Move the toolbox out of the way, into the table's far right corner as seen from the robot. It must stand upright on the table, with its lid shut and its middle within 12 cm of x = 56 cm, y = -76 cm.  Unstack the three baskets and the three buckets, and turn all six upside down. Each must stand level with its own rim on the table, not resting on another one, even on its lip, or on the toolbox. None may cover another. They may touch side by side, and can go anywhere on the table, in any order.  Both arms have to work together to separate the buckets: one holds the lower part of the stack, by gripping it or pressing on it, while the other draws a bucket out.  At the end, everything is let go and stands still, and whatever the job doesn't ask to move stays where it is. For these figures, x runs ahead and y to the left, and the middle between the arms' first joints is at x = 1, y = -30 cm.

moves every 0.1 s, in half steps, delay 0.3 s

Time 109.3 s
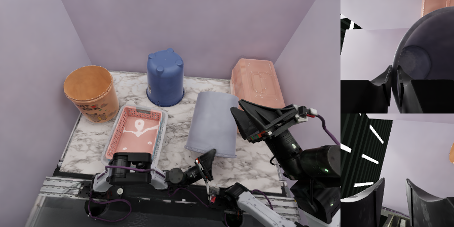C558 R543589314450473582485596523037 L551681317586471542516594531012

L479648513478486538496
L473636519481482537491
L470632520481480537494
L471634518478480538506
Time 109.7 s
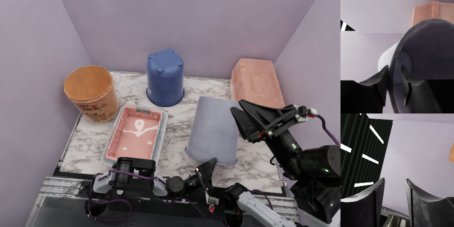C558 R543589314451473582485596523037 L552689310589477539517597520023

L469640521477480540505
L470636524476480542515
L468620528478480538512
L466602527480480535520
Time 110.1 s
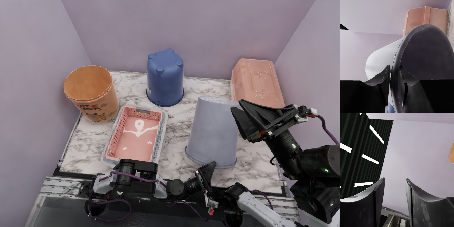C558 R543589314451473582485596523037 L552693308590480539517598513020

L466588522482482531513
L466584519483484529524
L465578517485484526516
L463574511487484522527
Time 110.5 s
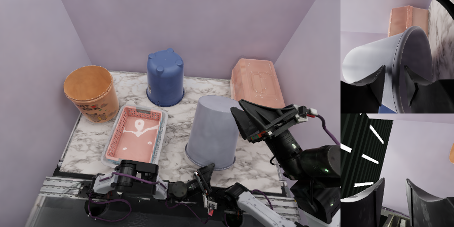C558 R543589314451473582485596523037 L552704308591493542508600500045

L465572505488484521517
L464568502486484520517
L465568500483486520507
L464566498477486524508
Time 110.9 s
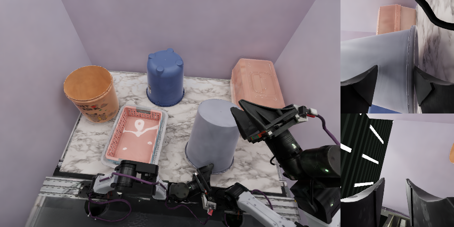C558 R543589314451473582485596523037 L552709308590500543504600491076

L463560497470486524500
L461546496468486523505
L461524496466484519500
L460494493471484513500
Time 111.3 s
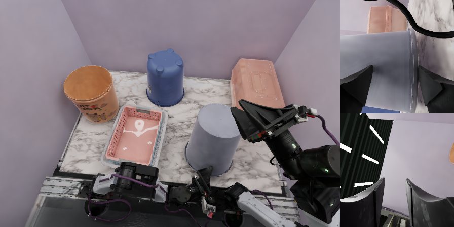C558 R543589314451473582485596523037 L552715304591507541500598482084

L462488490479486516500
L462496494490486517500
L463500499499486518500
L466500506504484516500
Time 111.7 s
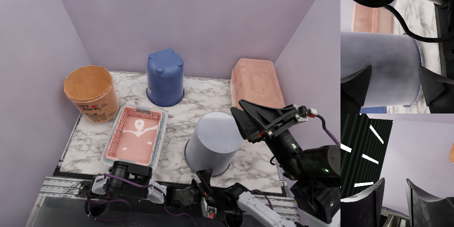C558 R543589314451473582485596523037 L551715301590518539497593464088

L469494510505484515500
L472484509507486511500
L472478512507486508500
L472478512509486508500
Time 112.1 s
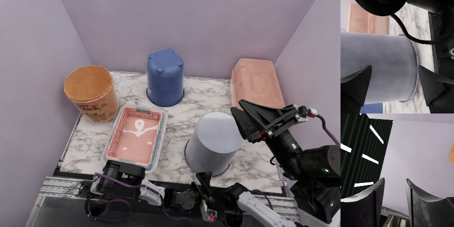C558 R543589314451473582485596523037 L549714297589524538493591459088

L472480512509486508500
L472482512509486508500
L473486514509486508500
L475490520509486508500
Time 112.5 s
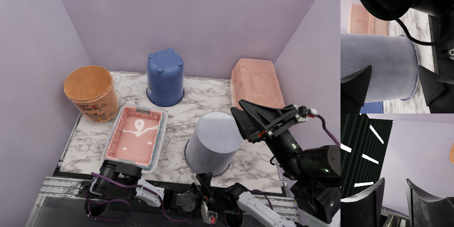C558 R543589314451473582485596523037 L549712295589524538493591458088

L476492521509486508500
L475494523509486508500
L475494523509486508500
L477494519508488507500
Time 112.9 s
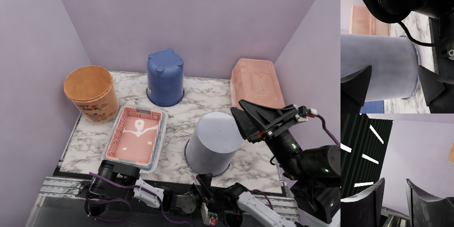C558 R543589314451473582485596523037 L549711294589524538493591459088

L482498515506490506500
L487504511506494506500
L491510504504498505500
L495510501
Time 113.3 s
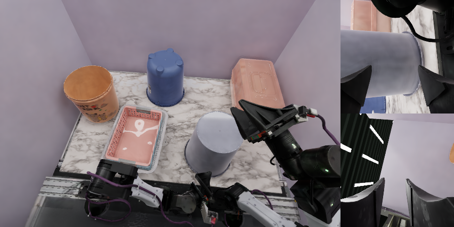C558 R543589314451473582485596523037 L547709296587525542494591460088

L496508500
L497508498
L498508499
L499504497
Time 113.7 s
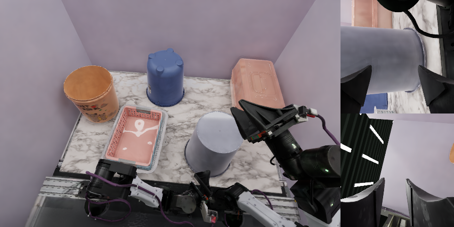C558 R543589314451473582485596523037 L546709297586525545494592461088

L501502498
hold
hold
hold
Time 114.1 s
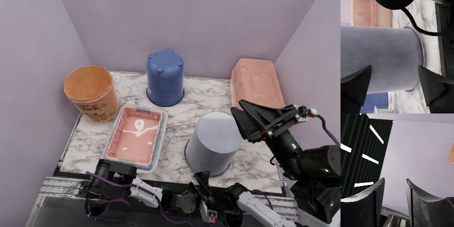C558 R543589314451473582485596523037 L546709297586526545492592462088

hold
L475498495483504497490
L445496491467504497489
L425492502453506498481
L426486512443504495488
L434496531438504496482
L436518551438502503489
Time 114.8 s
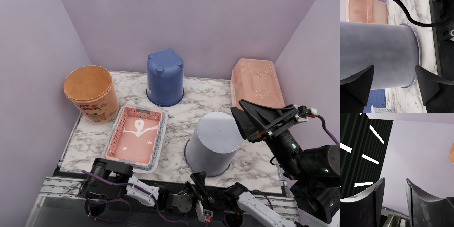C558 R543589314451473582485596523037 L540710297586529541491589456077

L440532564438502508482
L444532565437506509488
L466528535451508509492
L470526531450510506489
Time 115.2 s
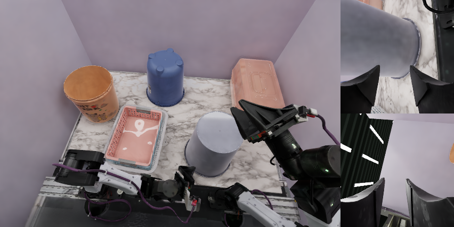C558 R543589314451473582485596523037 L529705305588535532495573432054

L470528531448512507489
L467526548440512504481
L465516565435508504488
L480512555434512501481
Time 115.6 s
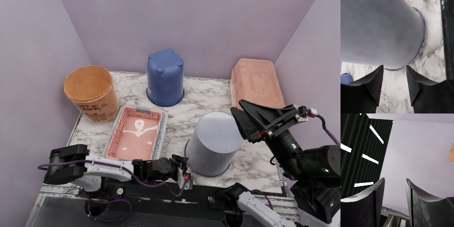C558 R543589314451473582485596523037 L524706314589541521494556417037

L495504548434516499488
L512502544439518497484
L515512539441516498492
L521520524449516500489
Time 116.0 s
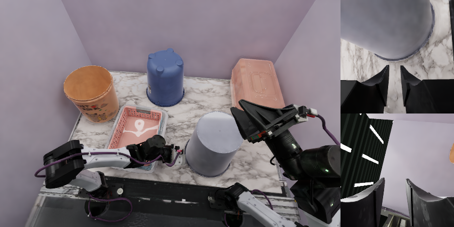C558 R543589314451473582485596523037 L518707329588545512497532405014

L526518515454514499500
L537516508465510500500
L542514504472508500500
L559512497478506501500
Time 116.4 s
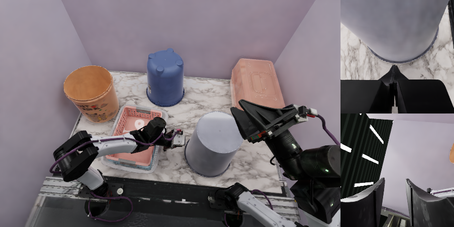C558 R543589314451473582485596523037 L519709337589545501494513401000

L574512492486504501500
L589508489488502500500
L598504487493500500500
L578500497
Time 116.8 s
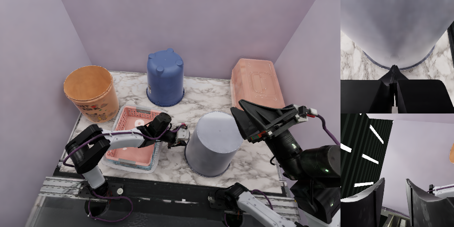C558 R543589314451473582485596523037 L527711339589544493491502400000

L579498504
L582500506497494501500
L571502509
L578506501
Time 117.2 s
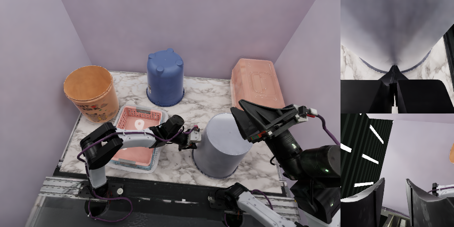C558 R543589314451473582485596523037 L539711336589545490489500401000

L577510499494496503500
L566510501494496503500
L573512498495496504500
L575516495494496506500
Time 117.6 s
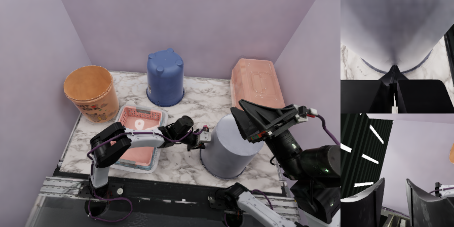C558 R543589314451473582485596523037 L550710336590543491489502401000

L564516500494496506500
L572518496494496506500
L572522496493496508500
L563520499494496506500
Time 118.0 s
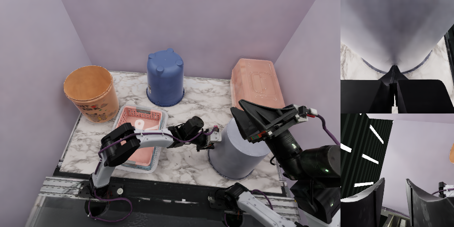C558 R543589314451473582485596523037 L562709335590542491489502401000

L568520495494496506500
L567522493495496509500
L574520497496496507500
L573522494496496507500
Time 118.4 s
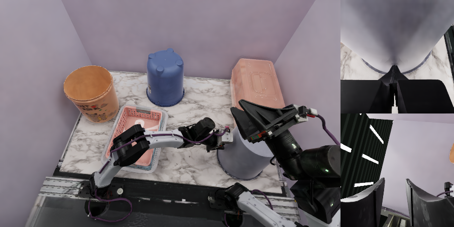C558 R543589314451473582485596523037 L571710334590542491489502401000

L562526492495496509500
L559528495495496509500
L558528496495496509500
L554530494494496510500
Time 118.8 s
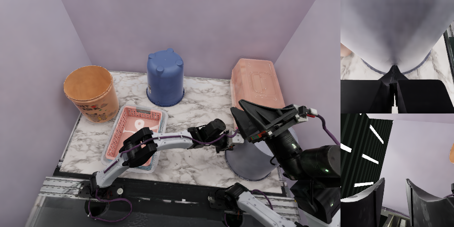C558 R543589314451473582485596523037 L582709333591542491489502401000

L540530495494496510500
L519532495494496510500
L502534497494498510500
L487524502493496508500
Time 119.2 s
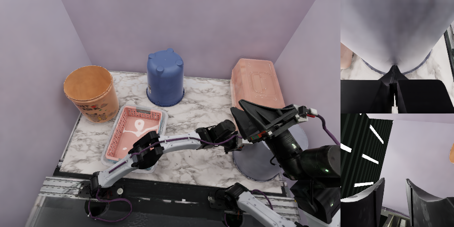C558 R543589314451473582485596523037 L593709333591541492490503401000

L479516504493496508500
L474512506494496506500
L474492506496496502500
L482460508
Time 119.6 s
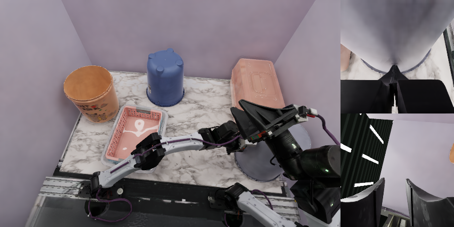C558 R543589314451473582485596523037 L593711332590543491490501401000

L490432510502496489500
L492424514503496488500
L489432515503496488500
L489448515501496491500
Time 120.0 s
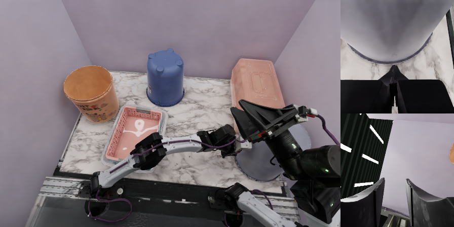C558 R543589314451473582485596523037 L588719331586550490490498401000

L493462517500496493500
L497466517500496493500
L499468518500496493500
L497466517500496493500
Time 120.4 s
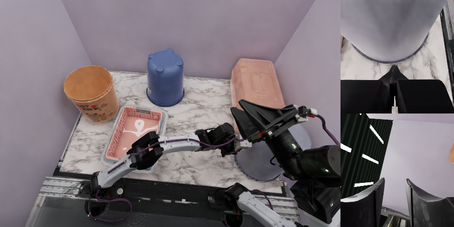C558 R543589314451473582485596523037 L586714330587548490490499401000

L499466518500496493500
L498466515500496493500
L501470510501498494500
L502482501
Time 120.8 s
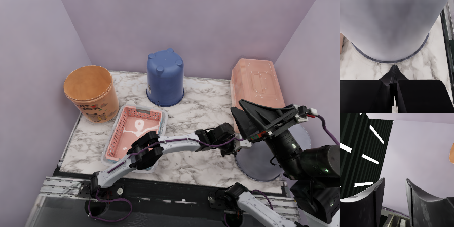C558 R543589314451473582485596523037 L586714331587548491490499400000

L502496497
L501508494
L500510496
L500510496
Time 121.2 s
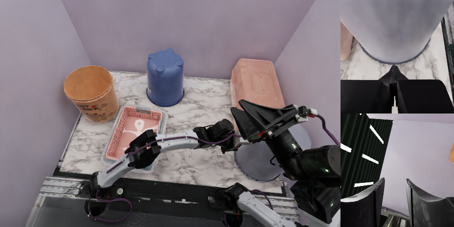C558 R543589314451473582485596523037 L586708333589544493492500400000

L500510496
L500510496
L500510496
L499510497
L499508497
L498510499
L474496508498492503514
L448482518497484505506
L442474520497482505505
L441436533500476500500
L441414549502468497500
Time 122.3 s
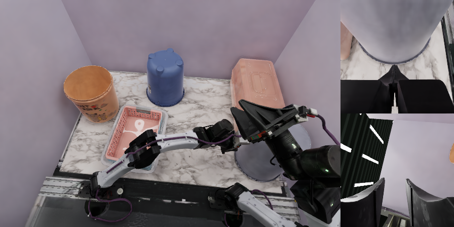C558 R543589314451473582485596523037 L584711333588546493493498400005

L439428550501466498500
L429444551498462503506
L421458549496460507506
L420472546495460509505
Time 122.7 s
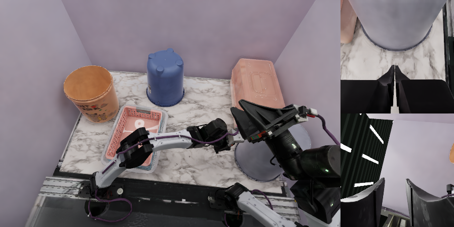C558 R543589314451473582485596523037 L574704335587549502503497400003

L413472547495458509500
L410468547496456507500
L409470544496458507500
L407468545496456507505
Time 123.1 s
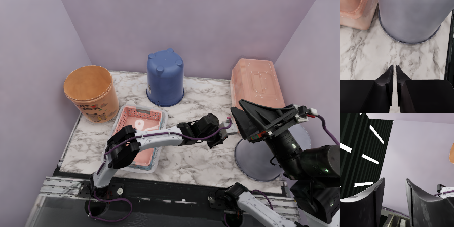C558 R543589314451473582485596523037 L564698340585551515519496402007

L404470546496456507505
L405476544498456508500
L401480542498456508500
L400482541498454508500
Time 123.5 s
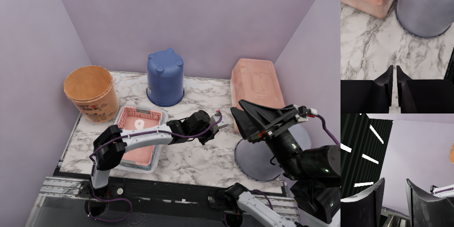C558 R543589314451473582485596523037 L553694344581553526534495406009

L401486539496456507500
L397484542496454507507
L395484541496454507507
L395486538495456509505
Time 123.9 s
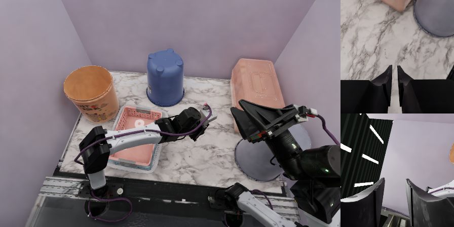C558 R543589314451473582485596523037 L539688349573554542552495415011

L393488537495456509500
L391490536497456510500
L389494535497454510500
L389494532497454510506
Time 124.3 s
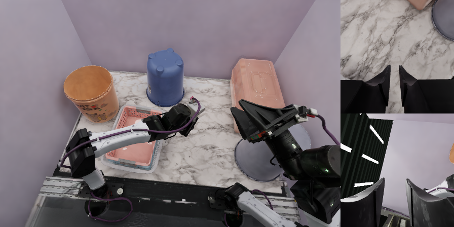C558 R543589314451473582485596523037 L526683354564555553567494426017

L389494532498454508506
L387494531497456510500
L385494530497456510500
L386494529497456510500
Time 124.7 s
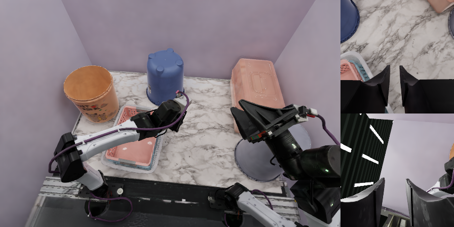C558 R543589314451473582485596523037 L512680358553556564580494440023

L385498526497456510500
L413506519497466510500
L411508518497466510506
L408506518497464510506
